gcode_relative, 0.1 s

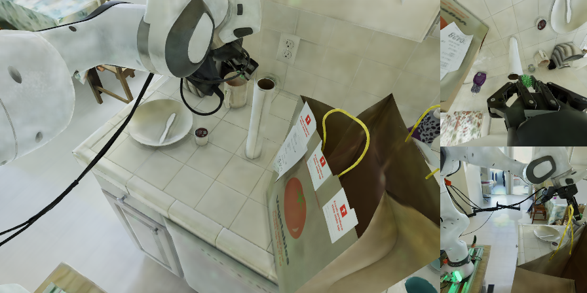R 635 -34 328, 52 -15 -84, 34 94 4, 29. Camera 115 -264 762, 54 30 -78, 49 -87 0

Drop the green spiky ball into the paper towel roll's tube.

G91 G1 X2.6 Y-4.6 Z-3.0 A-0.4 B0.0 C0.8 S0.0
